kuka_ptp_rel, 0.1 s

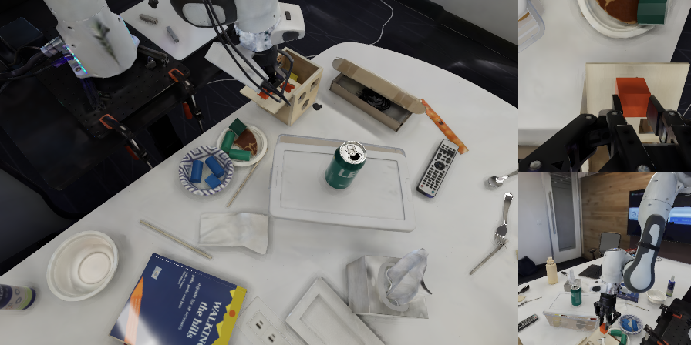R joints -20 23 39 -153 -22 172 -56, 356 218 192, -3 19 -98, -100 -5 2, 29. Camera 693 -178 728, -30 34 -89, 74 68 1

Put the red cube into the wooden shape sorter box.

PTP_REL {A1 4.71, A2 0.19, A3 -1.01, A4 1.49, A5 0.13, A6 -0.44, A7 3.46}
GRIP(0.5)
